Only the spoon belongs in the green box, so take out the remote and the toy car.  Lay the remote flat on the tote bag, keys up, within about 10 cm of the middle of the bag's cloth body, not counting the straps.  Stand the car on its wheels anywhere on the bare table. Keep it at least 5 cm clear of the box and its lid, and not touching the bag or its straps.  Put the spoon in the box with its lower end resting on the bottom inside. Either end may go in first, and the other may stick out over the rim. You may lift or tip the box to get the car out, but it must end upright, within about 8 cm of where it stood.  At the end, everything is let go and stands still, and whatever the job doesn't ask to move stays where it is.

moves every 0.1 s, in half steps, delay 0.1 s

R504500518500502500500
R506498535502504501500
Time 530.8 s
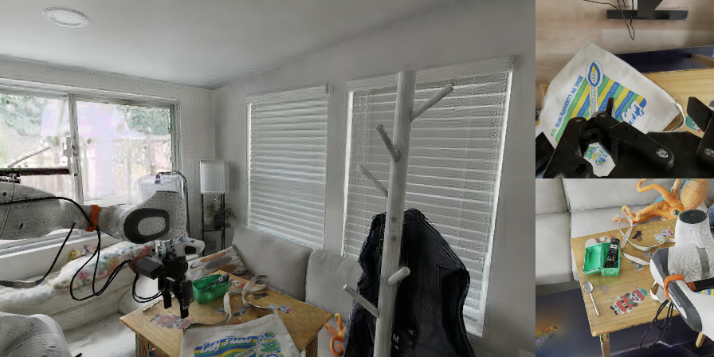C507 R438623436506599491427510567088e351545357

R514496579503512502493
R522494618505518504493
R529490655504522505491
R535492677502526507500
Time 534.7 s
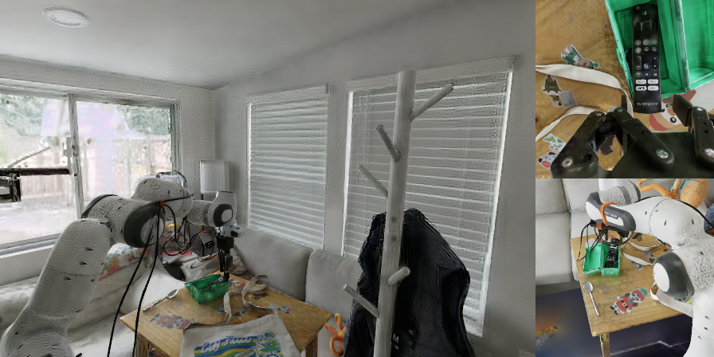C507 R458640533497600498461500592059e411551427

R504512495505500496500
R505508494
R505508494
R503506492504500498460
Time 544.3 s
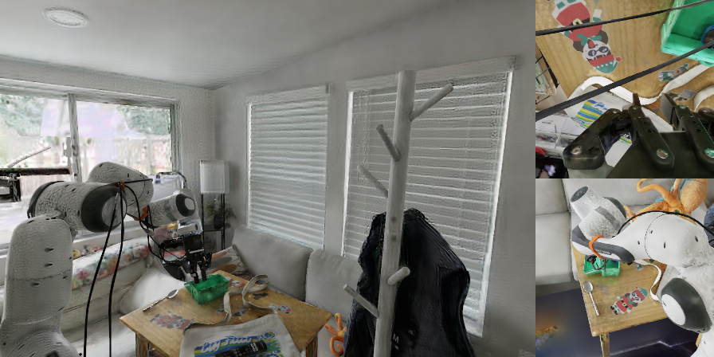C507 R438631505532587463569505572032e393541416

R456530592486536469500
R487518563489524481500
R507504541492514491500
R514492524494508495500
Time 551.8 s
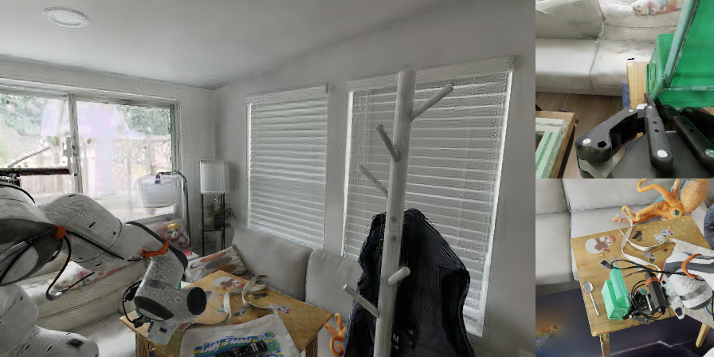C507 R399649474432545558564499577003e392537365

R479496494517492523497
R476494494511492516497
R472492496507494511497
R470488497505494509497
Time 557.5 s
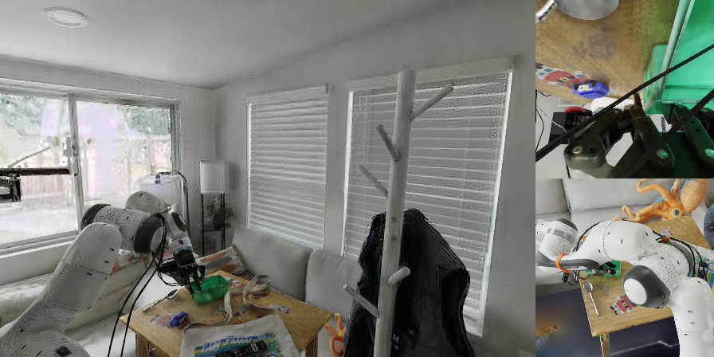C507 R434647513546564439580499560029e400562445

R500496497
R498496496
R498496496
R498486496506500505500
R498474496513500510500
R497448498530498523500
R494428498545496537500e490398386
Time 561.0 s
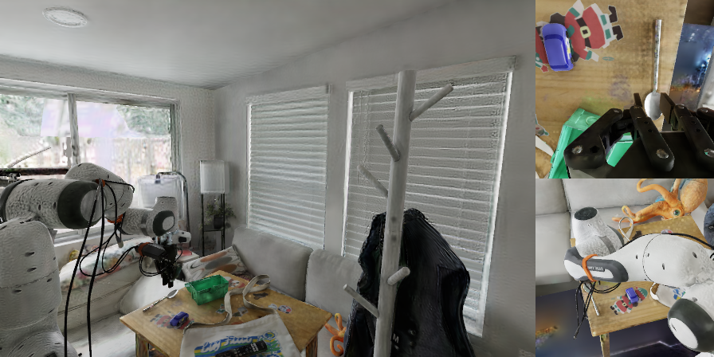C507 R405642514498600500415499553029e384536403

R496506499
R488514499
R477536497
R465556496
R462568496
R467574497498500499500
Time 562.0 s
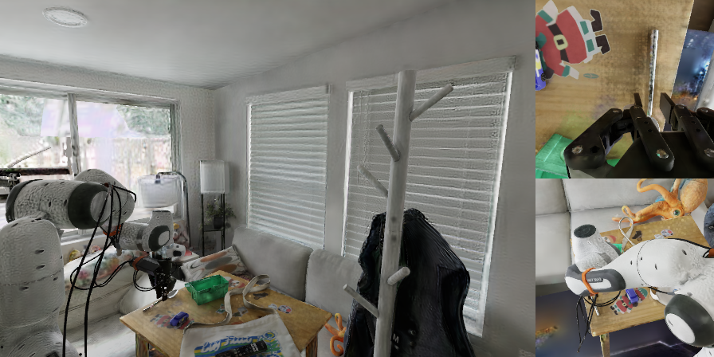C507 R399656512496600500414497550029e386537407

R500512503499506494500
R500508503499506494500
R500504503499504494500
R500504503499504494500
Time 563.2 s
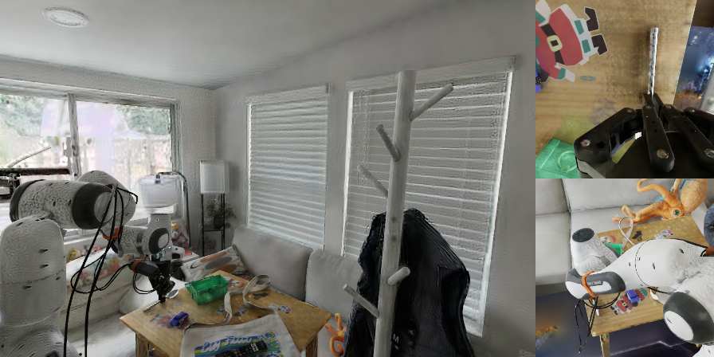C507 R399658513499600500415499552006e386537407

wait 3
R502490501
R502478501
R514444505501502498494
R527410508504504498494
R556374516508510493494
R579350516512516491494
R605348521517522488494
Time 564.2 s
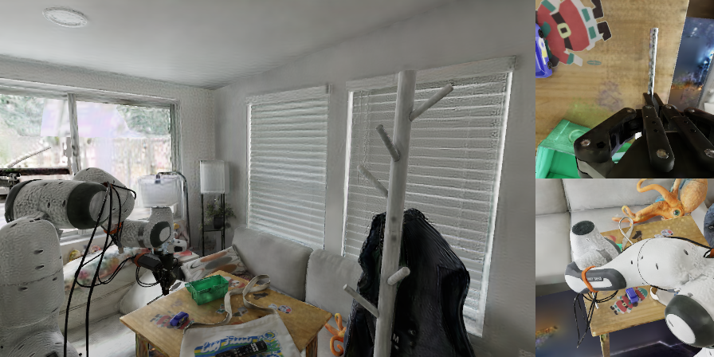C507 R406646517502600505417499555006e385536404

R620356522519528485494
R636388527523532480494
R646416530524536476494
R651454537525536474494
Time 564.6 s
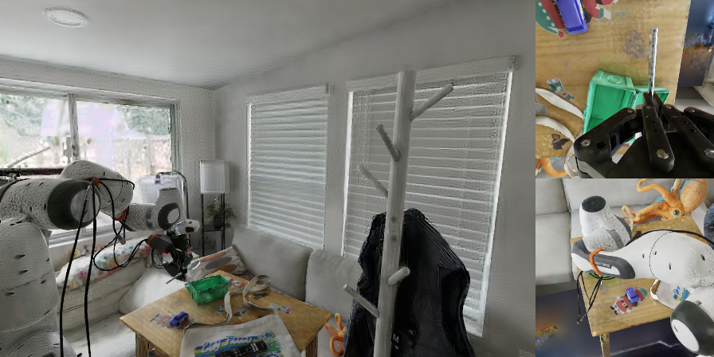C507 R425628522514598517426499567006e384535400

R652482542525536474494
R623500540520528480494
R597508538515522487494
R559504528508512493494
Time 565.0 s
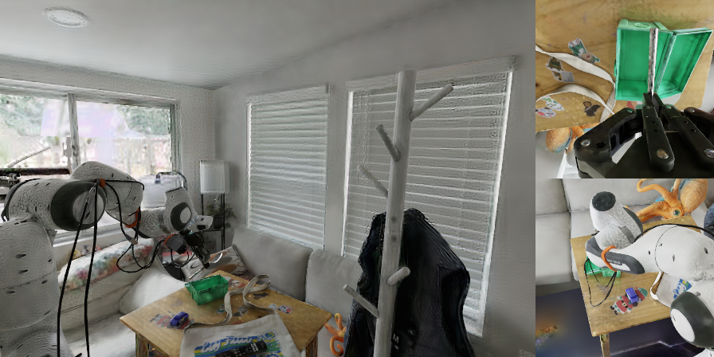C507 R445628526530592524438500578006e387536402

R534494521505506496494
R519486515
R513484510
R511484506
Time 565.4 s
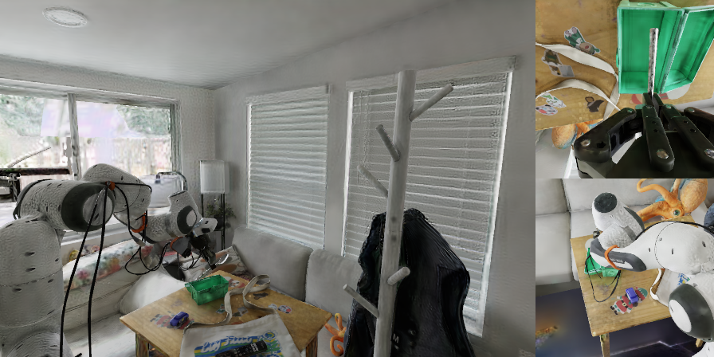C507 R447629528531592525439499580006e390536404

R511486506
R510490503
R509494502
R506498499
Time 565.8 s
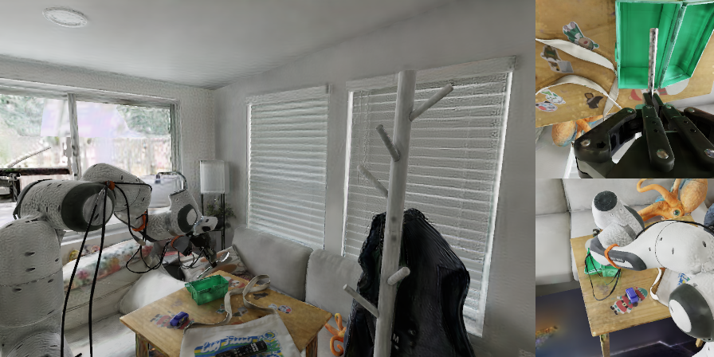C507 R448627529532591526440498580006e390536404

hold
hold
R500502497
hold
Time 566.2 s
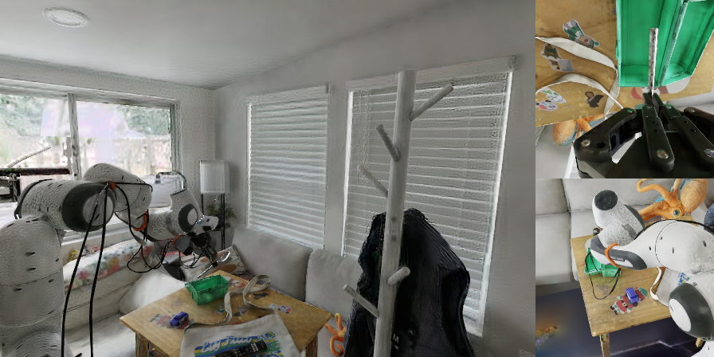C507 R449627529532591526440498580006e390537404

hold
hold
hold
R498512499500502500494
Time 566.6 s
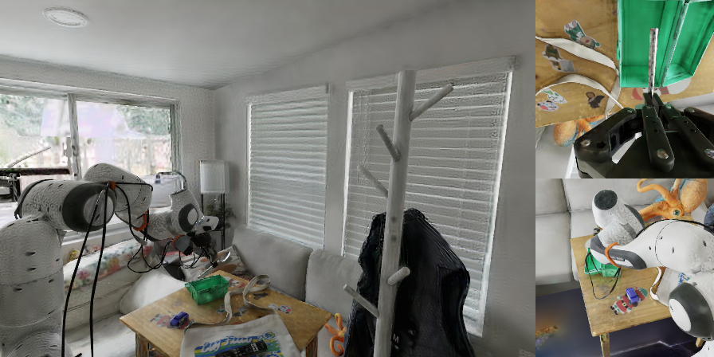C507 R449627529532591525440499580006e391537405

R498524496
R499552494500504500494
R498576493500506500494
R496592495502506501494
R494600498504504501494
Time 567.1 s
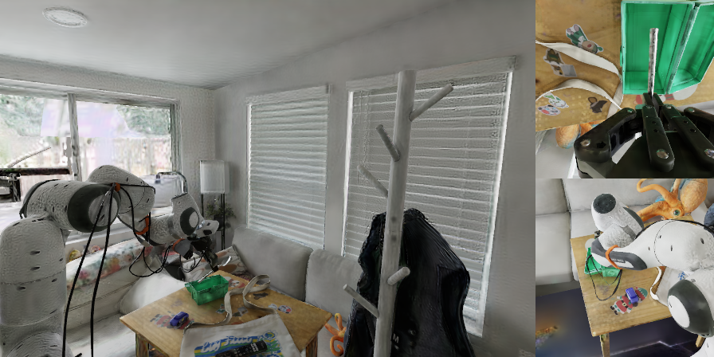C507 R450635528533592522441502581006e393538407

R493586499506502502494
R494570498506502502494
R494546498506502502494
R494528498507502501494
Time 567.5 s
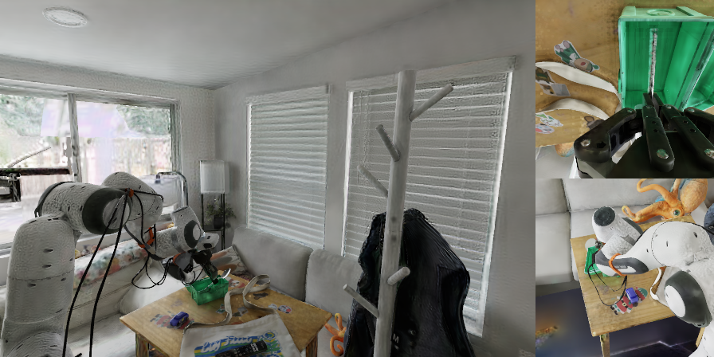C507 R450646528532592521442502581006e396539411

R494516498507502501494
R492514497507502501494
R491514495506500502494
R491514495
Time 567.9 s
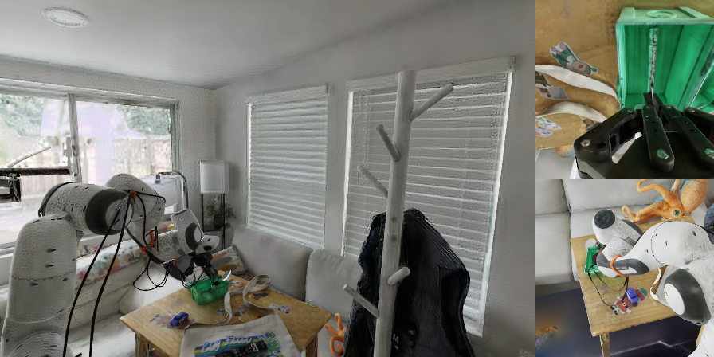C507 R450647528533592522442501581006e397540412

R491512495506500502516
R491512495506500502516
R491512495506500502515
R492510494504502501505
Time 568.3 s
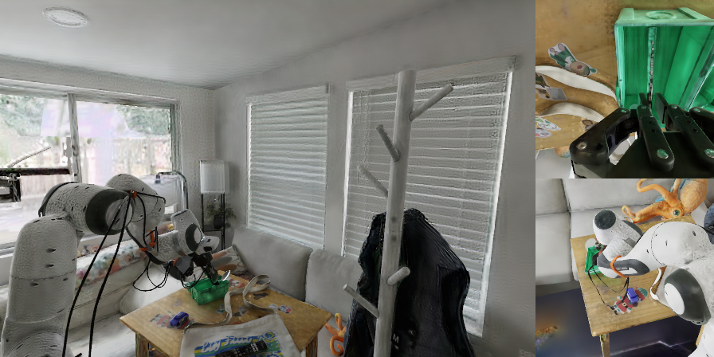C507 R450648528532592523442500581022e397540412

R494504495
R497498498
R498494499
R498492499
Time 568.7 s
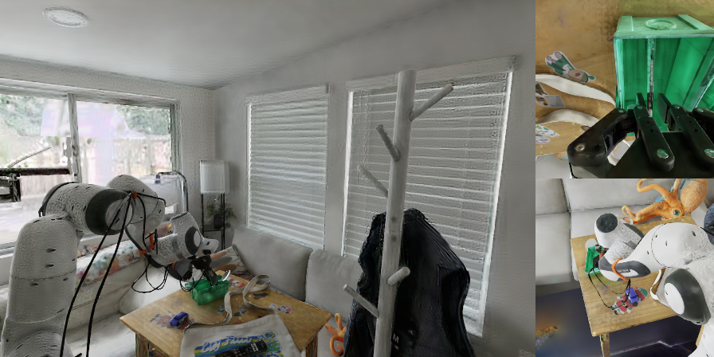C507 R449650528532592524442498582022e397540412

R500492497
R500494497
R500494497
R500486497
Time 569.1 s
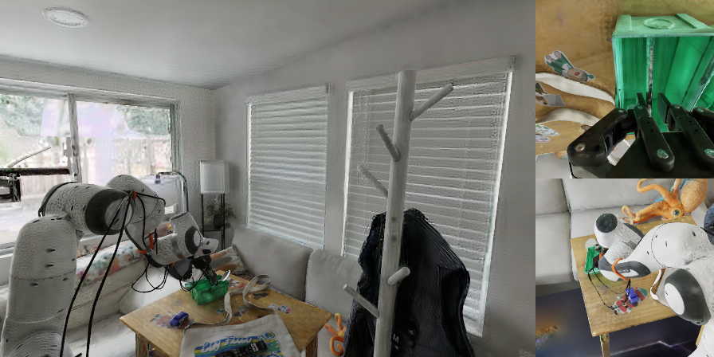C507 R449649528532591525442498582022e397540411

R500480497
R499450494494500508516
R498424493489500514516
R496392495482498524540
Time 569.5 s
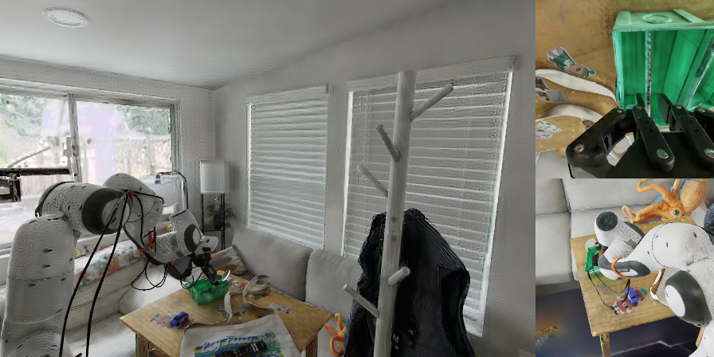C507 R449644527531592524444498583034e396539410

R494368501475496532531
R494384505477494530528
R494408511481492528521
R495454514488492521511
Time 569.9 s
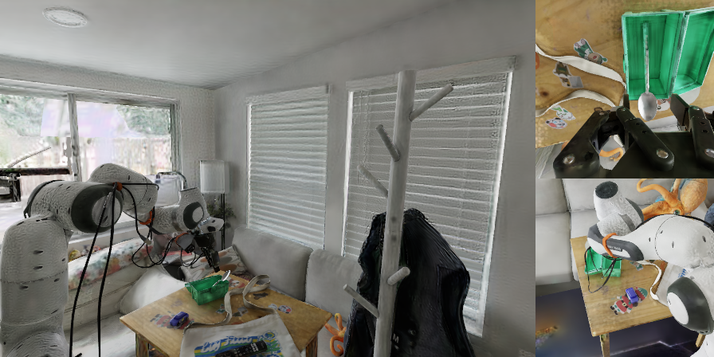C507 R449625526522597514445500584064e393538407

R493488515492492517500
R495508516495492514500
R495516516496492512500
R495514516496492512500
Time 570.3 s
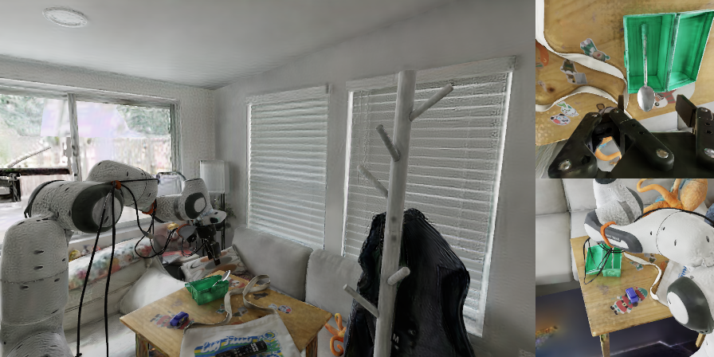C507 R449623525519597512445500584066e394538408

R495508516497492510500
R499504514498494509500
R501502511498496506500
R501500506
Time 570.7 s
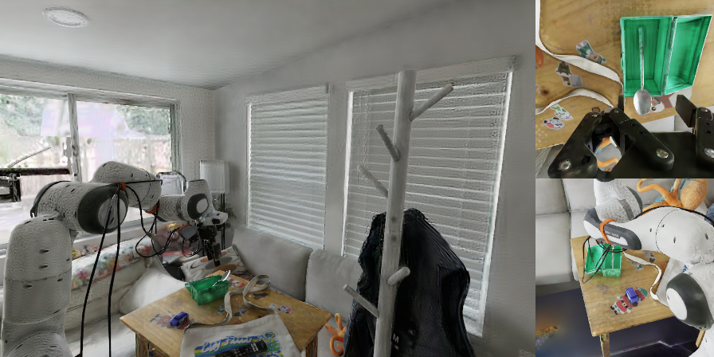C507 R449624527515598512443499582066e395539409

hold
hold
R497498498
R498498496
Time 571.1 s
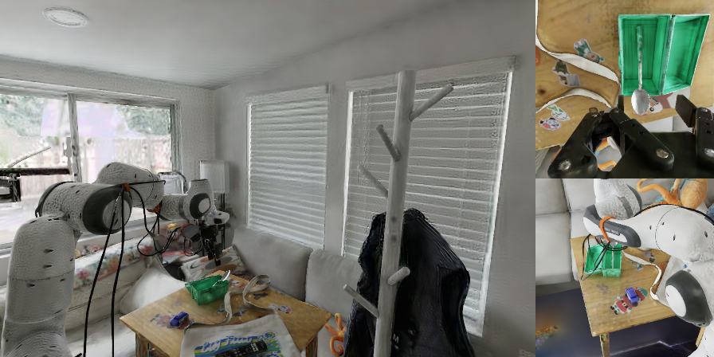C507 R449624528514598511442499582066e396539410

R498500496
R499500494
R499500494
R499500494
R499500494
R499500494
R499500494
R499500494
R499500494
R499500494
R499500494
R500500497
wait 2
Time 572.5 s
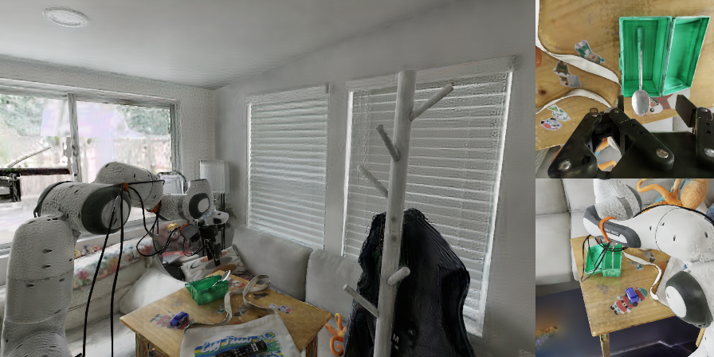C507 R448624527514598511442499582066e396539410

hold
hold
hold
hold
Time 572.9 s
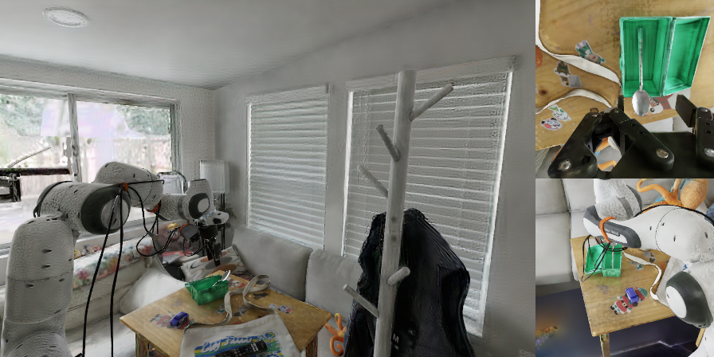C507 R448624527514598511442499582066e396539410

done
